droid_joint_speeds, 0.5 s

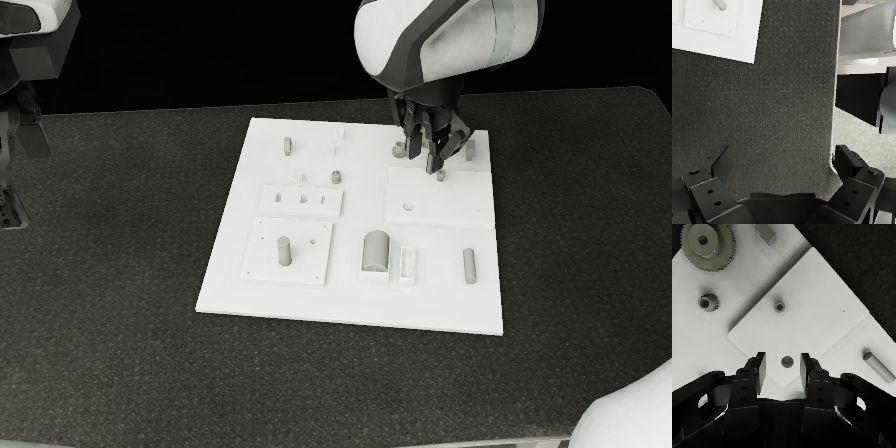R joints -3 17 14 -127 -8 144 26, 543 -150 102, 1 0 -100, -82 -57 -1, 31. L joints 1 -40 1 -154 0 111 46, 323 255 296, -4 -1 -100, -100 -1 4, 85. Camera -124 14 706, 67 -4 -74, -8 -100 -1

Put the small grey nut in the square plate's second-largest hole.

[-0.05, 0.11, -0.04, 0.08, -0.02, 0.02, -0.09, 0.64, 0.00, 0.00, 0.00, 0.00, 0.00, 0.00, 0.00, 0.00]
